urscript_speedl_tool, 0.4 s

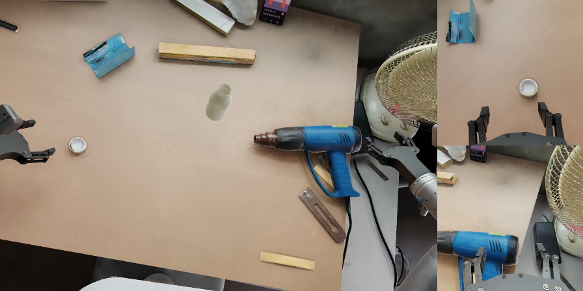R 504 757 234, -18 57 80, 98 0 22, 72. L -269 845 228, 58 68 45, 61 1 -79, 72. Camera 1127, 15 95 26, 99 -15 0

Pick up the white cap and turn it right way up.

speedl(in_tool([0.000, 0.000, 0.000, 0.00, 0.00, 0.00]), a=5) # right
rq_move(0) # right
speedl(in_tool([-0.011, 0.035, 0.032, -0.09, -0.04, 0.07]), a=5) # left
rq_move(0) # left
